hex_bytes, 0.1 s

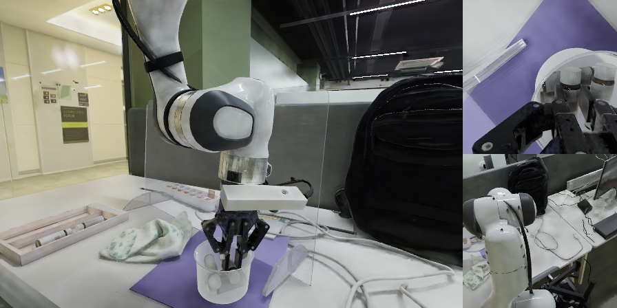R 4 275 408, -9 100 -3, -95 -10 -29, 22. Camera 327, 0 14 99, 100 -1 0

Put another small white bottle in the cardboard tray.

801811780800800800FFA
